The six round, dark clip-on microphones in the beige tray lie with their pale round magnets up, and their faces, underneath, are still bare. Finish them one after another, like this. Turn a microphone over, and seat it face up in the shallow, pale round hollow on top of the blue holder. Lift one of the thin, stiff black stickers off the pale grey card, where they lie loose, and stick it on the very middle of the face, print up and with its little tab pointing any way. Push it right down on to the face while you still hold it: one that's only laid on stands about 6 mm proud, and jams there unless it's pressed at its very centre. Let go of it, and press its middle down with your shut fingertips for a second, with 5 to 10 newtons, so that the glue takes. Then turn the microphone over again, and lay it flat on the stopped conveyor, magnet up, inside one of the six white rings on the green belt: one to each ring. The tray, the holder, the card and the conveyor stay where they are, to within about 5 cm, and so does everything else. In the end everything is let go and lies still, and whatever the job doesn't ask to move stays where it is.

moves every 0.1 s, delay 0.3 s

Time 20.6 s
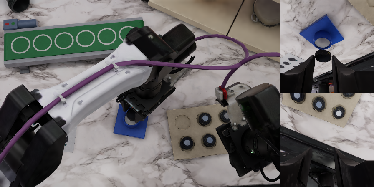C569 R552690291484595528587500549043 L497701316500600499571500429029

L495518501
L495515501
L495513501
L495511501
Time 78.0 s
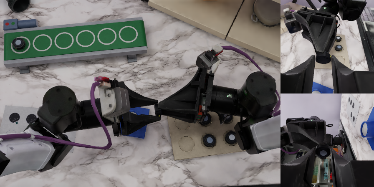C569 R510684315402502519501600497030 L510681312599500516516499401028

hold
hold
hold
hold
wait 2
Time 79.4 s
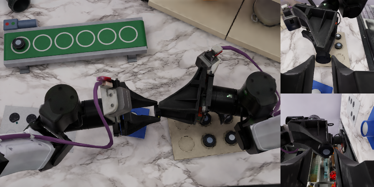C569 R510684315402502518501600498043 L509682312599503516516499401028

R510500502 L501496500
R523501501501500497500 L495500500499500500490
R534502499502500493500 L489503500498499502490
R544503494504499486500 L488506500494497509490
R546507486505497480500 L486509500491494517490
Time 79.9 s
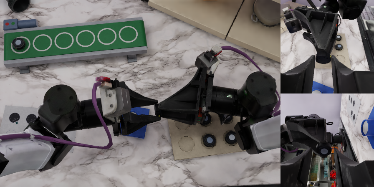C569 R510684314401502517501600498043 L510681312599502516516500401028

R540515477503494475500 L487513499488493523490
R538522475501493471500 L489518502486492527490
R537525471499493468500 L489526504483491530490
R540522466501493465500 L487535501481490533490
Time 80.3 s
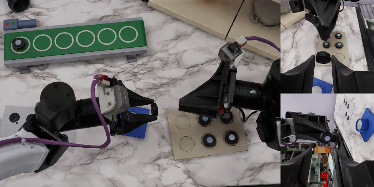C569 R521679316402509520511599509043 L507679312598507519519499402028

R542518463503493462500 L485537498481490533490
R541516459504492460500 L483533497482490533490
R539516457504492459500 L482528497483490532490
R537518456503492460500 L482526498483490532490
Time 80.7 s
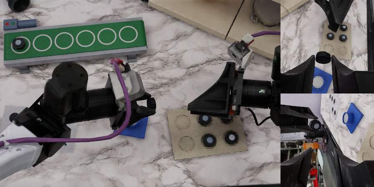C569 R527682314405525517528595515043 L507680315592529525528493404028

R533519459501493462500 L482530498483490532490
R530520465500494465500 L480535496482491533490
R526518470500495467500 L479535494482491534490
R523515474501495468500 L479530494482491533490
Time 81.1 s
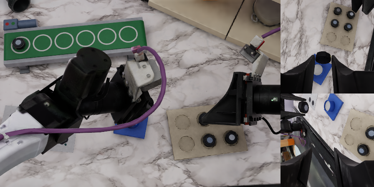C569 R536682308417553519556578529043 L505682317580553527538489408028

R523512477502496469500 L479527494483490532490
R523510479503496469500 L478525493482490532490
R524510481504497469500 L477526491482489532490
R524509481504498469500 L477525490482489532490
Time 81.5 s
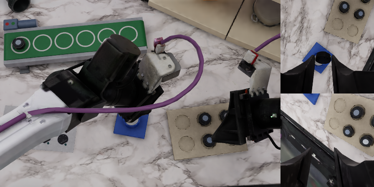C569 R541686301433572518572559536043 L504688318564573525547489412028

R524509483505499469500 L477524489482489532490
R524510484504500470500 L477522488482489531490
R522509487502502476500 L478517488485491525490
R522510488500504479500 L477515486486491524490
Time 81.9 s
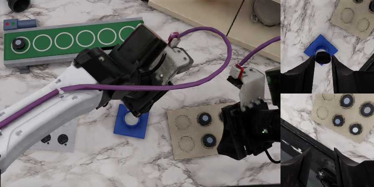C569 R545687295454586523583531547043 L503693320540590518557491418028

R521510489499505481500 L477513485486492524490
R519510489498504483500 L482511488488493523490
R516509490497504487500 L483513487489494520490
R515508492496505490500 L480514485490495517490
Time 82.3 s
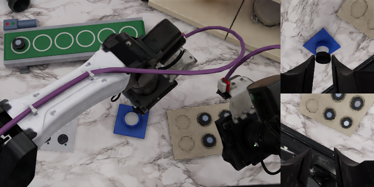C569 R547687293469591528584513552043 L501697320523597511564494423028

R513508492496505493500 L481511486491495514490
R510507492496504494500 L484507489493496511490
R509507492496504495500 L487504491494497509490
R508507492496503496500 L487503490495498508490
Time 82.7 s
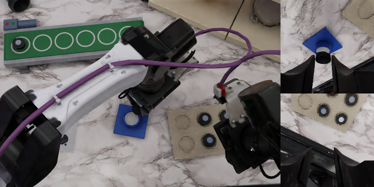C569 R549688292478593531585503553043 L500701320509600505568497427028

R506506494496502497500 L488503491495498507490
R504506495497501498500 L489503491495498507490
R502504497 L489503491495498507490
R501504499 L490503492496499506490
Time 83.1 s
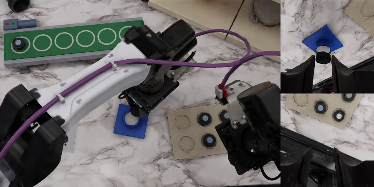C569 R551688291482594530586501550043 L500701320506600503569498428028

L491502493497499505490
L494501495498500503490
L497500497
hold
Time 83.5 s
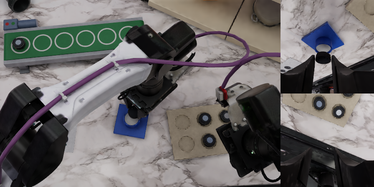C569 R552689290484595528587500550043 L498702318502600500570499429028

hold
hold
hold
hold
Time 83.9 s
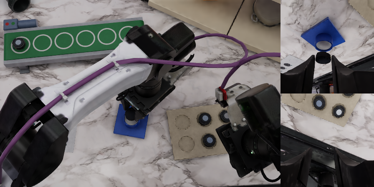C569 R552690290484595528587500550043 L497702317500600499570499429028

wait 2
L501505501
L501508502
L501510502
L500512501
L499513500
L498512499
L498512498
L497511498
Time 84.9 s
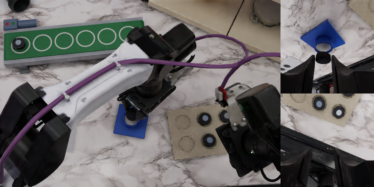C569 R552690290484595528587500550043 L497703318500600499570499429028

L497509498
L498507498
L498505499
L498505499
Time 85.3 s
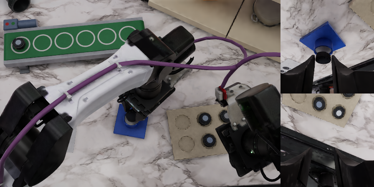C569 R552690290484595528587500550043 L497705317500600499570499429028

L498504499
hold
hold
hold
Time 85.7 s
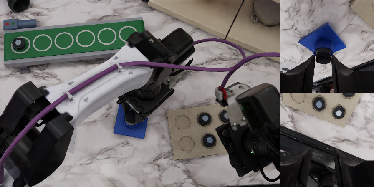C569 R552690290484595528587500550043 L497706317500600499570499429028

hold
hold
L500501500500500500514
L501504501500500500508
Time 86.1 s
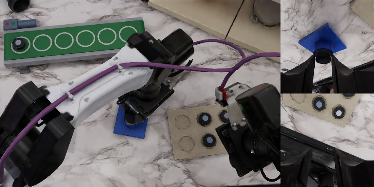C569 R552690290484595528587500550043 L497707317500600499570499429028

L501504501500500500508
L501504501
L500497500
L499490499
L493480498500497501500
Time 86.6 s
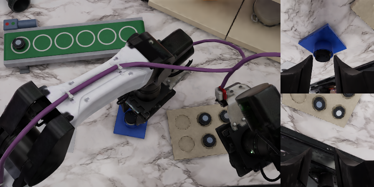C569 R552690290484595528587500550043 L497707317500600499570499429036

L489471498500494500500
L475471496501487500500
L465471494502481498500
L462474495503480498500
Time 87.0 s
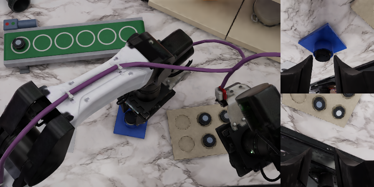C569 R552690290484595528587500550043 L496707317499600498570499429036

L461483497503478497500
L465493498504477497500
L468500496503480498500
L467501497503478498500
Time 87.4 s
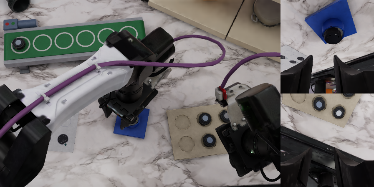C569 R552690290484595528587500550043 L486702313497600496579500439036

L468501499505478497500
L471501500505479496500
L470502500505479497500
L475502502505481497500
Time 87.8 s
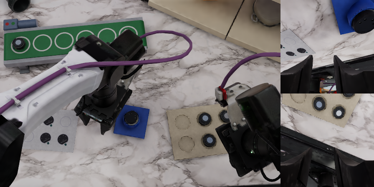C569 R552690290484595528587500550043 L475704310496600494588501453036

L477504502505482497500
L482502502505486497500
L486501503505488497500
L490500504505490498500
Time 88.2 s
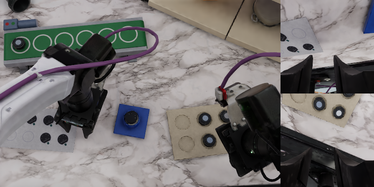C569 R552690290484595528587500550043 L463707307498600495596501472036

L491500504504490498500
L492499504503491498500
L492499504503492498500
L493499504504494498500
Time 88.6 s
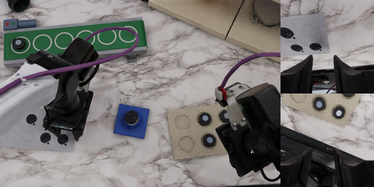C569 R552690290484595528587500550043 L458709306499600496598501481036

L495500503504496498500
L496501504503497498500
L498499505503497498500
L499497505503497498500
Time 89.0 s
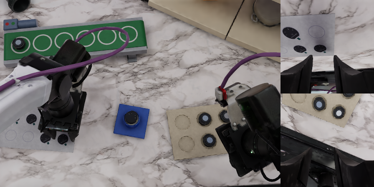C569 R552690290484595528587500550043 L455711306499600496599501487036

L500496504503498499500
L500495504502498499500
L500495504502498499500
L500495503502498499500
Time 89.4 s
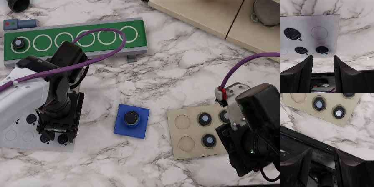C569 R552690290484595528587500550043 L454712306499600497599500488036

L500495503
L500495503
L500497502
hold
hold
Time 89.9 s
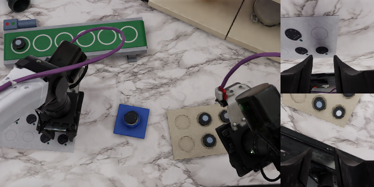C569 R552690290484595528587500550043 L454712306500600499599500489036

hold
L499503501
L498505502
L498507502
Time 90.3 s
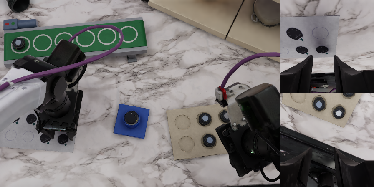C569 R552690290484595528587500550043 L454711307500600499600500490036

L499508501
L499510499
L499510498
L498509497
L498508497
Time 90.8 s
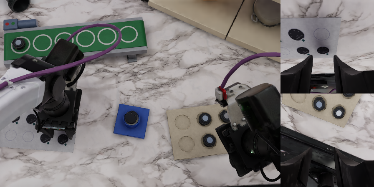C569 R552690290484595528587500550043 L454711307501600500600499491036

L498508496
L498508496
L498508496
L498507497
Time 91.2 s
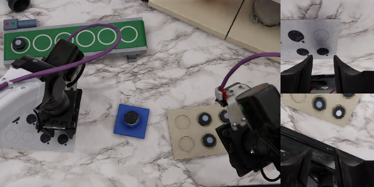C569 R552690290484595528587500550043 L454712308501600501600499491036

L499506498
L499504499
L500501499
hold
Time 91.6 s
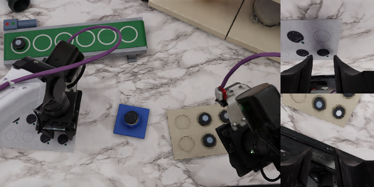C569 R552690290484595528587500550043 L454713307500600499600500491036

hold
hold
L500503500
L500507500
L500507500
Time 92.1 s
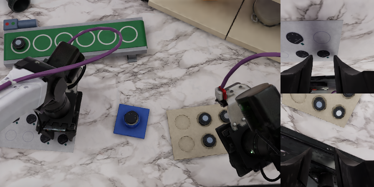C569 R552690290484595528587500550043 L454714307500600499600500491036

L500509500
L500508501
L501510501
L501512501
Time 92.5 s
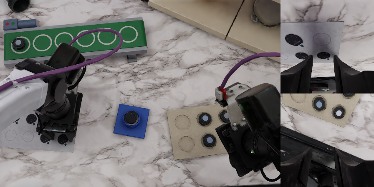C569 R552690290484595528587500550043 L454715306500600498600500490036

L501513501
L501513501
L501512501
L501512501
L501513501
L501513501
L501513501
L501512501
L501513501
L501513501
L501513501
L501513501
L501512501
L501513501
L501510501501500500479
L501507501501500500479
L500505501501500500484
L500500500500500500493
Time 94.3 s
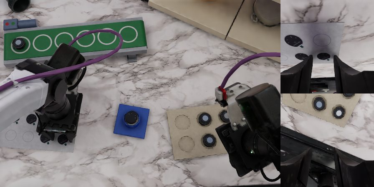C569 R552690290484595528587500550043 L454716306500600498600500490034

L500500500500500500493
L500500499500500500493
hold
L500497500
L500493500
L501484500500502500490
L504476502500504500490
L513459504501509500490
L524444508502514499490
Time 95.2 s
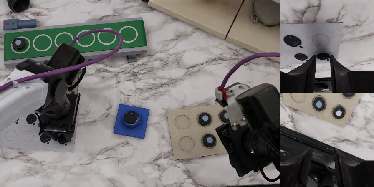C569 R552690290484595528587500550043 L454716306501600498600499490023

L535445510503516499490
L540453506501516499490
L539465502499515501490
L539479501497514502490
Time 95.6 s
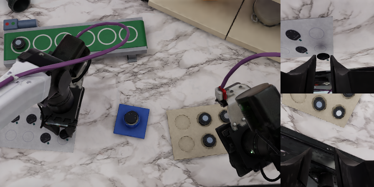C569 R552690290484595528587500550043 L458707309501600499598499483023

L540488502497513503490
L542491504498513502490
L530492503499509501490
L529492504499509501490
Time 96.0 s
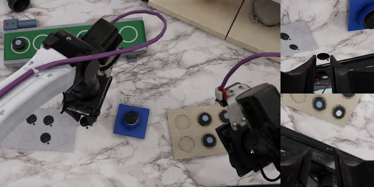C569 R552690290484595528587500550043 L471698312502600501594498467023

L527493503499508501490
L531493506500509501490
L529495504500508501490
L524495500500508501490
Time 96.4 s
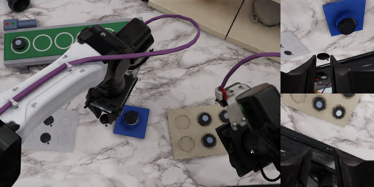C569 R552690290484595528587500550043 L482698314501600499590499457023

L518495501500506501490
L514495501500505501490
L512495502500504501490
L511495501500503500490
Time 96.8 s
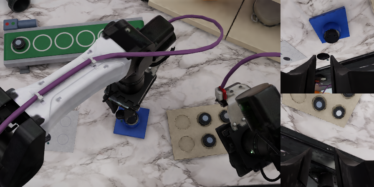C569 R552690290484595528587500550043 L491698316501600499586499450023

L511497500
L510498500
L511499500
L509498500
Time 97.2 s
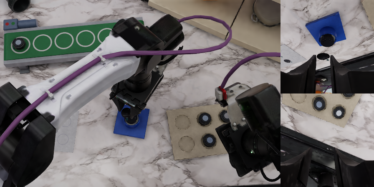C569 R552690290484595528587500550043 L493699317500600498585499448023

L508496499
L506494499
L506493500
L506493500
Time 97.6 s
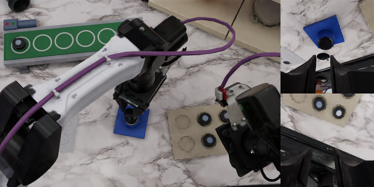C569 R552690290484595528587500550043 L495700318500600498585499447023

L506493500
L505495499
L502497498
hold
hold
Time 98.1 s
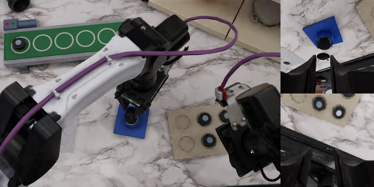C569 R552690290484595528587500550043 L496699318501600499584499446023

hold
hold
hold
L499504502
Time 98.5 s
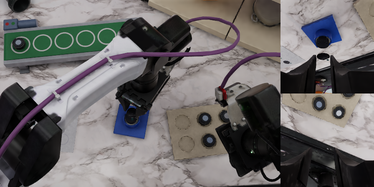C569 R552690290484595528587500550043 L496698317500600499584499446023

L498507502
L498509503
L499512502
L498515501500500501490
L497515500
L496515500
L496513500
L497511500
